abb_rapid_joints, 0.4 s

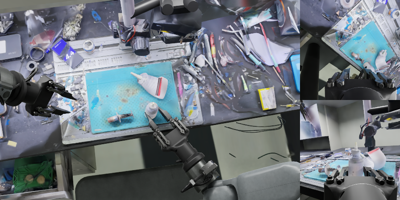R joints -21 36 -89 110 29 44 59, 380 -64 39, 86 50 -6, 49 -86 -12, 37. L joints -64 -30 104 -108 145 13 -59, 388 140 196, -7 -51 -85, 77 -57 28, 35. Camera 115 -22 1209, 25 -3 -97, -13 -99 0
T_ROB_R: MoveAbsJ [-20.7,35.7,-89.1,110.5,29.0,44.4,59.4], vmax, fine, tool0;
T_ROB_R: g_MoveTo 37.4;
T_ROB_L: MoveAbsJ [-63.6,-30.4,103.9,-107.7,145.5,13.1,-58.8], vmax, fine, tool0;
T_ROB_L: g_MoveTo 34.8;

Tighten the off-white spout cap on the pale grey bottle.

T_ROB_R: MoveAbsJ [-23.0,35.2,-86.6,110.2,28.9,43.9,58.0], vmax, fine, tool0;
T_ROB_R: g_MoveTo 34.6;
T_ROB_L: g_MoveTo 36.1;
